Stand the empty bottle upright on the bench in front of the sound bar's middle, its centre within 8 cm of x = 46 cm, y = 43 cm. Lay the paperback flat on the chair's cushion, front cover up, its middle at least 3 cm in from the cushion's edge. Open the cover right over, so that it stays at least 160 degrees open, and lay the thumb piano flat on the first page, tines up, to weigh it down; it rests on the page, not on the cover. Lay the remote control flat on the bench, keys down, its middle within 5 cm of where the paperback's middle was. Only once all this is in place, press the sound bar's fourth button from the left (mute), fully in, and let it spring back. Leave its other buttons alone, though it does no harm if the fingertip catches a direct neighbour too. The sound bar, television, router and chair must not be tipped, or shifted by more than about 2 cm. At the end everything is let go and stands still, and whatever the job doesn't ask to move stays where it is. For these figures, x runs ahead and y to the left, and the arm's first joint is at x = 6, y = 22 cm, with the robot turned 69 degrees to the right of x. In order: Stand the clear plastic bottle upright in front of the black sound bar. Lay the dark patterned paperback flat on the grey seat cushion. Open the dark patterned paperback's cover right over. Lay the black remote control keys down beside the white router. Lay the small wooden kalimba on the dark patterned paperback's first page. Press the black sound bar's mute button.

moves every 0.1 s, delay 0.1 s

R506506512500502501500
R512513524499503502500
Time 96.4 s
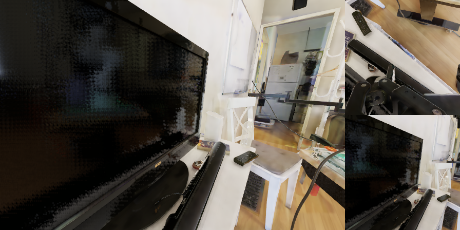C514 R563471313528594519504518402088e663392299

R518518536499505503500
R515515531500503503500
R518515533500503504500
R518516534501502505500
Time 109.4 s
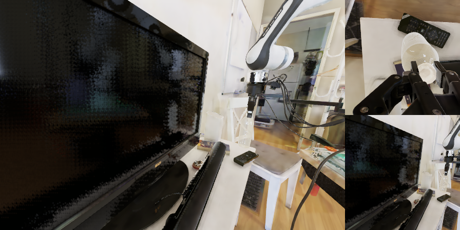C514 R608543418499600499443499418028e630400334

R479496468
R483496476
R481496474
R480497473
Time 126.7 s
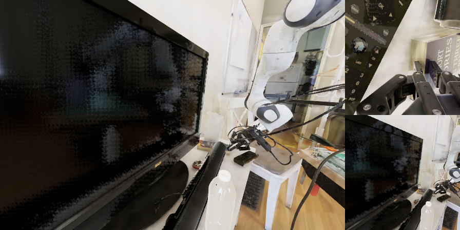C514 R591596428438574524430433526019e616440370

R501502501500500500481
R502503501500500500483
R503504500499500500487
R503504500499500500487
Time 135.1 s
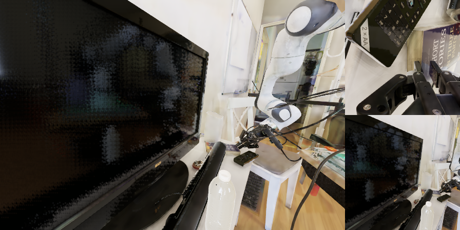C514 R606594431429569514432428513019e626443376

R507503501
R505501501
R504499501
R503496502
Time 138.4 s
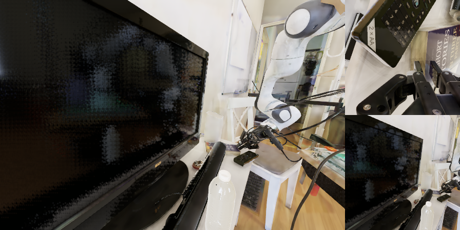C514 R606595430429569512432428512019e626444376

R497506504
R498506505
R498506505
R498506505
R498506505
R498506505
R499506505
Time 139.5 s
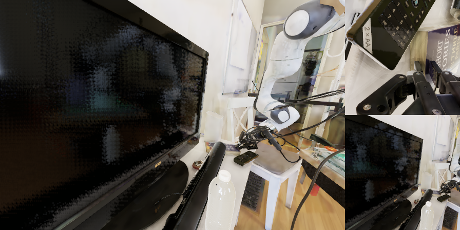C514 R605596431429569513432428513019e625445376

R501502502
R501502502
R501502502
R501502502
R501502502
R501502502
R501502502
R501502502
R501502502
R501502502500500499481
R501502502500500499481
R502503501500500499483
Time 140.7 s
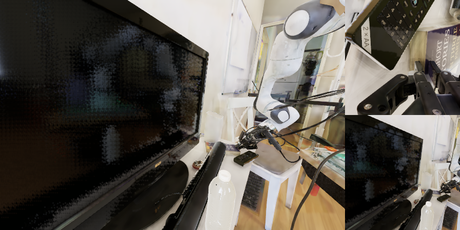C514 R605596431429569513432427513014e626445376

R503505500500500499490
R503506499500500498492
R503506499500500498492
R503506499500500498492
R503506499
R503506499
R503506499
R503506499
R503506499
R503506499
R503502498
R503499498
R503495498
R503492498
R503492498
R503492498
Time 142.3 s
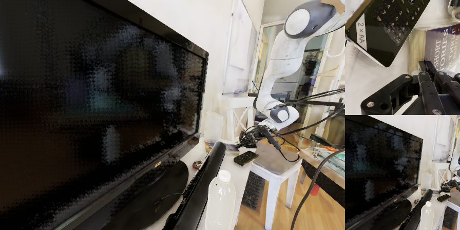C514 R605595432429569513432427512007e626444376

R503492498
R503492498
R503492497
R501493496
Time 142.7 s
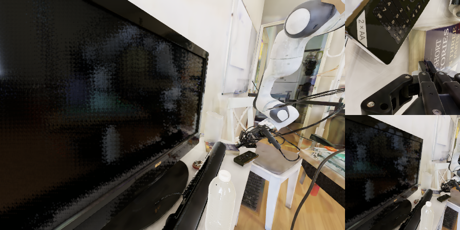C514 R605595432430570514431428513007e626444376

R500494495
R500495495
R500496496
R500498497
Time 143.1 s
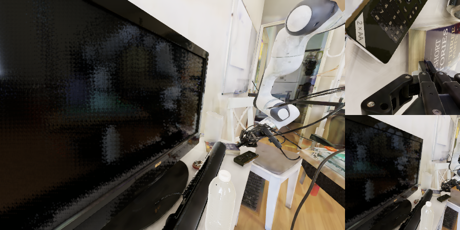C514 R606594432430570514431429513006e626442375

hold
hold
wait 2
R503501502500498501494
R507501504500496501494
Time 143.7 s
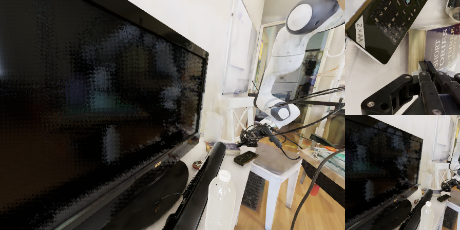C514 R606593431430570513431429513006e626442375

R511501507500495501494
R512502510500495501494
R513503513500495501494
R513504514500495502494
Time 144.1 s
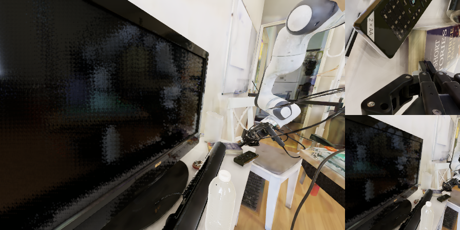C514 R609592431430571509430429509006e626442375

R513506515500495502494
R513507516500494502495
R513508517500494502495
R513508517500493502495
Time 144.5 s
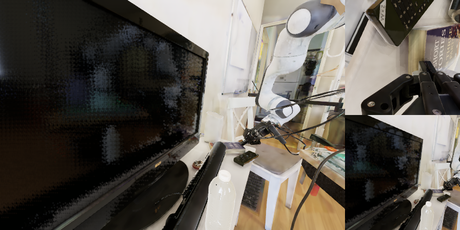C514 R613591433429571505430429505005e628443376

R513508517500493502495
R513509517500493502495
R513509517500494501495
R513509516500494501495
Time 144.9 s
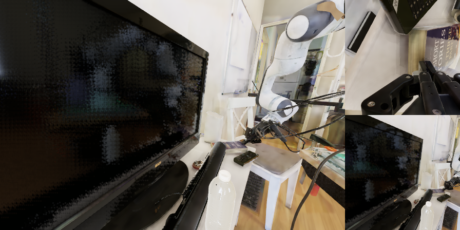C514 R616591435429570500430429500005e630445378

R514508516500494501495
R515508515500495502495
R517508515500495502495
R518508515500495502495
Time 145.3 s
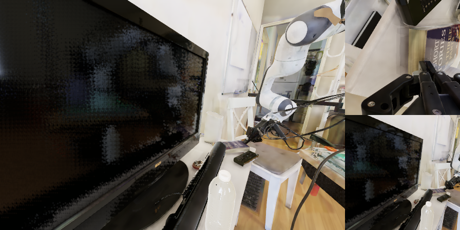C514 R620591438430571495429429496005e632448379

R520508515500496502495
R522508514500497502495
R525509513
R527509511
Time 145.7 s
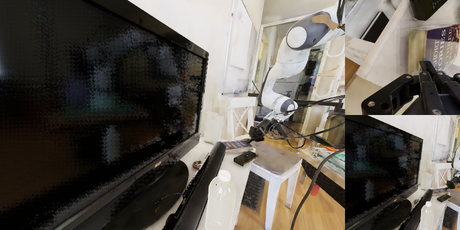C514 R626591440430571493430429493005e635450381

R530508509500500502495
R531508508501501502495
R531508506501503502495
R529508505501503502495
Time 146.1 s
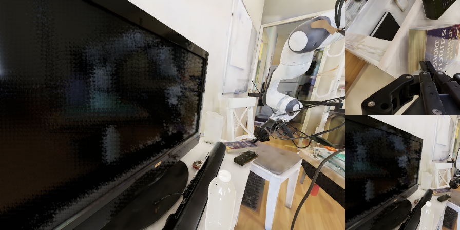C514 R635591440430571493429429495005e639452382

R521508504502502502495
R518509503502501502495
R515510503502501502495
R514510503502501502495
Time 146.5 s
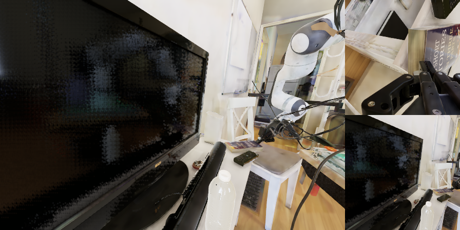C514 R642592440430571496429429498005e643452382

R511510503502501502495
R511510503502500502495
R510510504503500502495
R510510504503501502495
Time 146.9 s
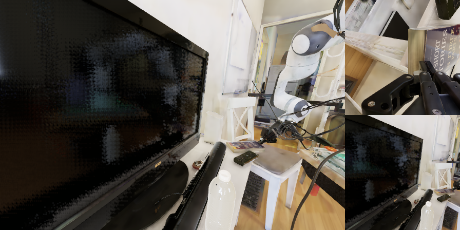C514 R645593439430571496429429500005e644453383

R511510504503501502495
R511510504503501502495
R509510505503501502495
R506509506503500502495
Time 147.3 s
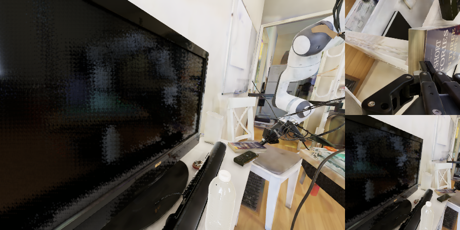C514 R648593439430571497429430501004e645453383

R503508506503500502495
R502507507503500502496
R502507507503500502496
R502507507503500502496
R502507507503500502496
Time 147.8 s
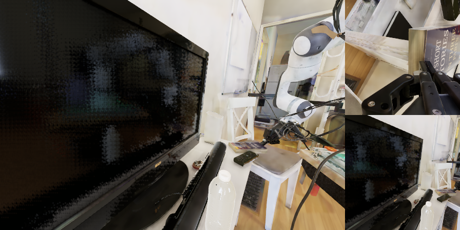C514 R649594438429571497429429501004e646454383

R501506506502500502496
R500504505
R499502504
R499500503
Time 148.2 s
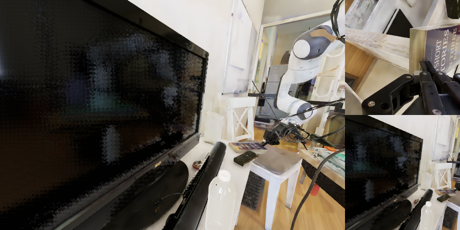C514 R649595439428570498430428499004e647456384

R498500502
R498500500
R498500500
R498500500
R498500500
R498500500
R498500500
R498500500
R498500500
R502502498500503504540
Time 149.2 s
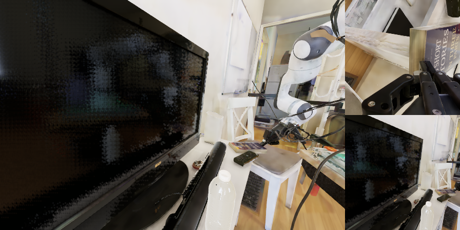C514 R649595440428569499431428499004e648457384

R506504496500505508540
R508506490500509513540
R508507485501511517540
R507507482503512520540
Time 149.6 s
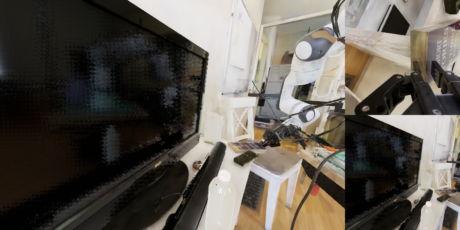C514 R649597440423564504436423504028e652458384

R504506481504512521531
R500503483504512521523
R496501485505512520514
R491500487506512520506
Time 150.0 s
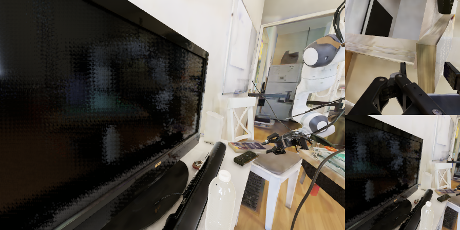C514 R650599435413546517455411509061e663464384

R488499488506512520500
R486498490507511520500
R486498491506509518500
R490498492506507514500
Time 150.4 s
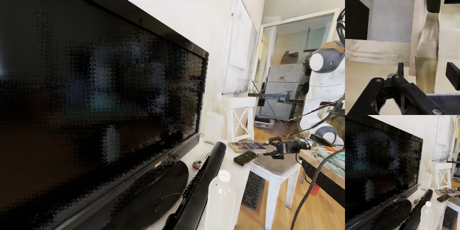C514 R646600434409527532475404509064e671471383

R492498496505504510500
R493498498504501507500
R493497499503499505500
R493498499503499505500
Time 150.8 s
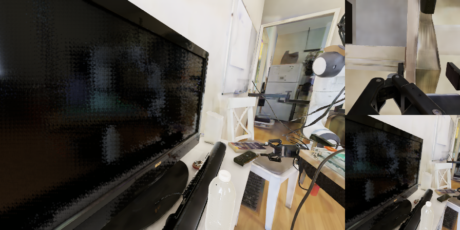C514 R643599434409516538485401507064e674476382

R493498499503499505500
R496500497502499504500
R499500495502499503500
R501500494
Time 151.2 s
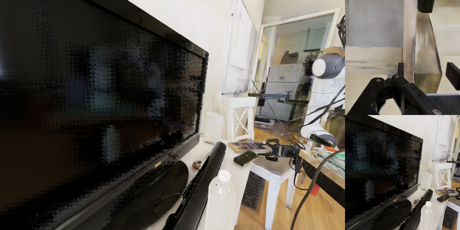C514 R640599435408513538488401505064e674477382

R503500494
R503500493
R502500493
R502500493
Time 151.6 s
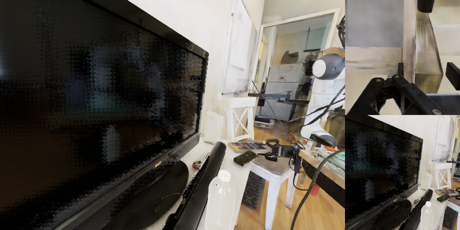C514 R640599435408511538490401505064e675478382

R502500494
R502500496
R501500498
hold
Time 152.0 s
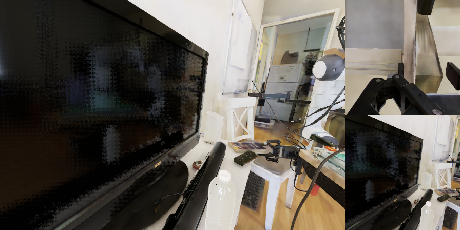C514 R640599434408510538491400504064e675479381

hold
R498500498
R498500498
R498500498
R499500498
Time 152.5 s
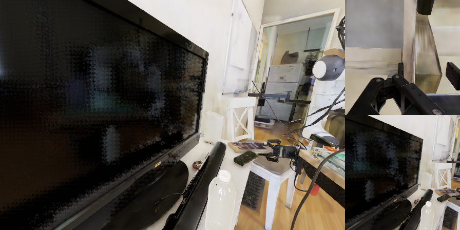C514 R641599434408510538491401503064e675479381

hold
hold
hold
hold
R500499500500500500460
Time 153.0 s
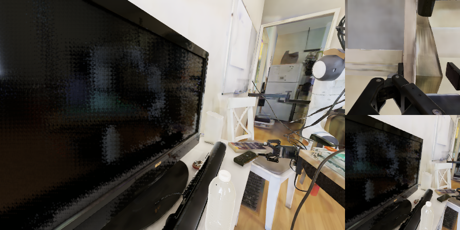C514 R640599433408510537490401504064e675479382

R500499500500500500460
R500499500500500500460
R500500500500500500460
R500500500500500500460
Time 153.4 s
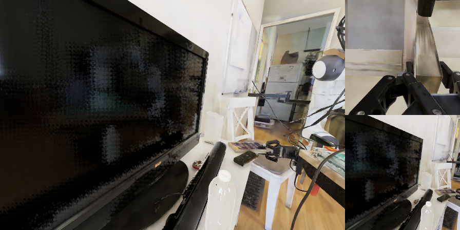C514 R640599433408510537490401504038e675479382

R500500501500500500467
R500502501499500499468
R500502501499500499468
R500502501
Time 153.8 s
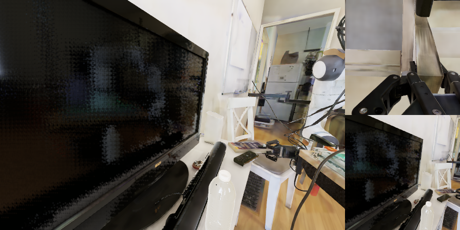C514 R640598433408510537491400503032e675478382

R500502501
R500502501
R500502501
R500502501
R500502501
R502482506499503499490
R504462511499506499490
R508462522499514498490
R511468531498522498470
R514475536499528500470
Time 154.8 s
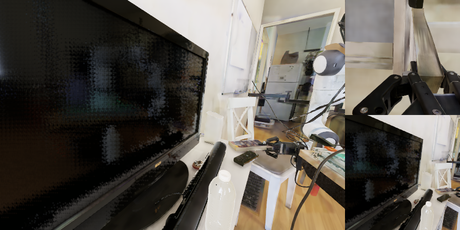C514 R642594438410513542488401505029e674473382

R516481536499530501470
R522486536499531501490
R528487537499531501490
R534487537499530500490
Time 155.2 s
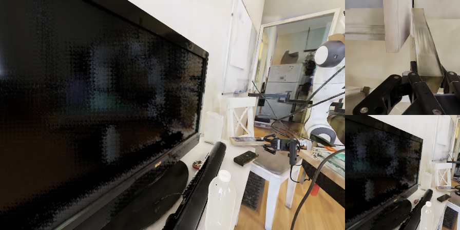C514 R647593449425518563486402512029e674466382

R537487538499530500490
R528486527501522500490
R528488527501522500490
R531490529500524499490
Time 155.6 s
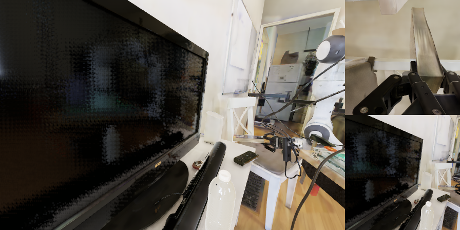C514 R656594459443522579488403519029e674464381

R526490523501520499490
R528495522499521498490
R533501523498523497490
R536512519495523496490
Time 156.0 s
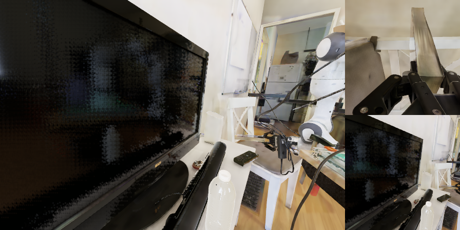C514 R663596465460527588490404525029e673463381

R535520514493521496490
R529521510493517496490
R523523507495513497490
R517524506497510497490e511518499
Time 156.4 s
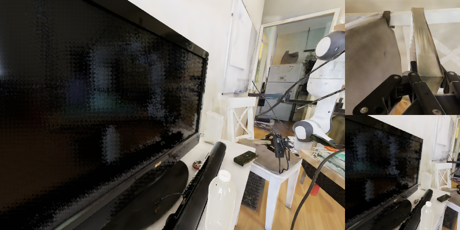C514 R672602467478538590492407537029e673463382

R514524506498508498490e514521498
R513521507499507498490
R515514508501506498490
R514510508502505498490
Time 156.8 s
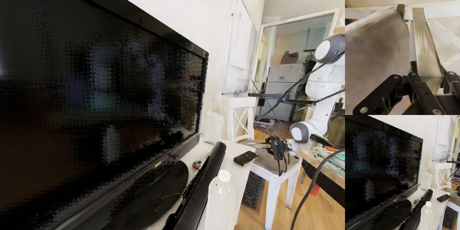C514 R673610466483544588493410544029e674466382

R511508508502505498490e518514495
R509508508502504499490e520514494
R509507508503504499490
R510507507503504499490
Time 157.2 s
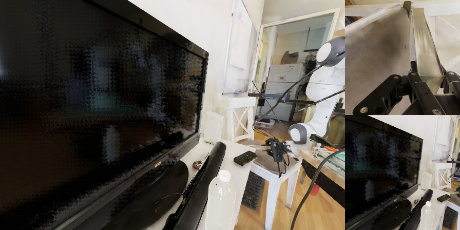C514 R674613466484546587493411546029e676469381

R509508506503503499490
R507506506503502499490
R506503507503502499490e515510495
R506500508503502499490e515508495
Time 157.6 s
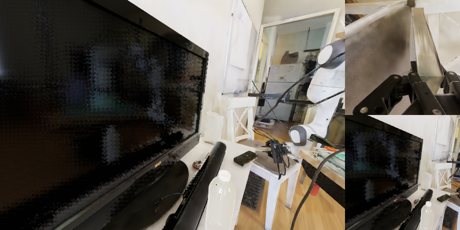C514 R675616466485547587493412546029e677472381

R507498508504502499490
R508497508504502499490
R507497507504502499490
R505497505503501500490
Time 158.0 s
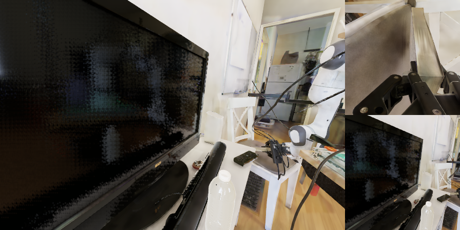C514 R676616467486546588493411546029e680473380

R503498504
R501498502
hold
R498499500
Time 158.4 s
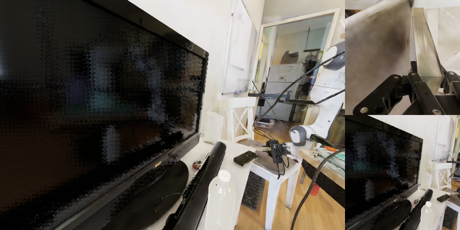C514 R677616468487545588493411545029e681473379

R498499500
hold
hold
hold
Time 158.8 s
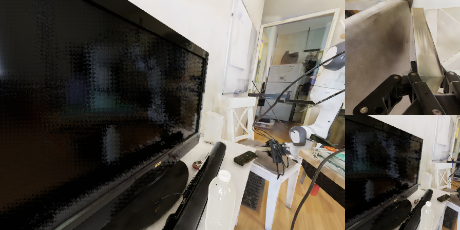C514 R677616468487544589494410544029e681474379

hold
R501506495497499499535
R502513490494498499535
R503519485492497498534
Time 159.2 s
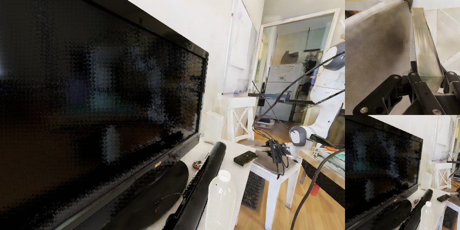C514 R676616468487544589493410544033e681474379

R505525481489497498526
R506526479488496498518
R506525478487495498509e499504500
R507522476487494498500e499502500
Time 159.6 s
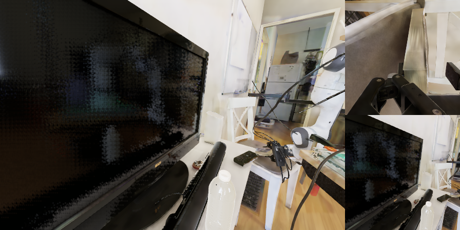C514 R677621463484550585489413549064e682475379

R508519475487493498500
R509514474488491498500
R509509475488491498500
R509505477489491498500
